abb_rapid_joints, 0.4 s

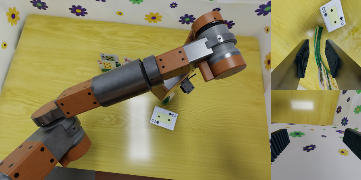R joints -9 121 129 -115 98 -132 18, 381 -362 429, 29 1 -96, 96 1 29, 88. L joints -143 -114 154 -68 -40 109 62, 458 -48 134, -1 0 -100, -69 73 1, 24. Camera 282 67 664, 29 -1 -96, -1 -100 1
T_ROB_R: MoveAbsJ [-9.0,120.7,129.2,-115.5,98.1,-132.5,17.9], vmax, fine, tool0;
T_ROB_R: g_MoveTo 88.0;
T_ROB_L: MoveAbsJ [-143.0,-114.0,153.5,-67.5,-40.1,108.9,62.4], vmax, fine, tool0;
T_ROB_L: g_MoveTo 24.5;

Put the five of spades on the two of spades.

T_ROB_L: MoveAbsJ [-141.9,-114.5,152.1,-67.4,-37.7,109.5,73.1], vmax, fine, tool0;
T_ROB_L: g_MoveTo 24.0;
